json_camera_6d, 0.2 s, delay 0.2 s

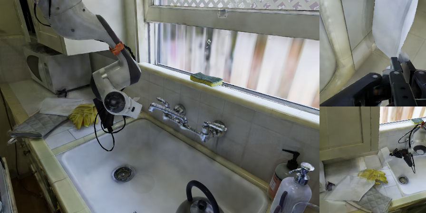R -180 -7 968, -10 3 99, -35 -94 -1, 9. Camera 554, 1 -88 -47
{"arm": {"position": [-0.180, -0.007, 0.968], "rotation": [-0.933, 0.345, -0.106, -0.345, -0.938, -0.012], "gripper": 0.009}}

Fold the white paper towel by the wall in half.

{"arm": {"position": [-0.199, -0.035, 0.982], "rotation": [-0.911, 0.397, -0.112, -0.406, -0.911, 0.074], "gripper": 0.000}}
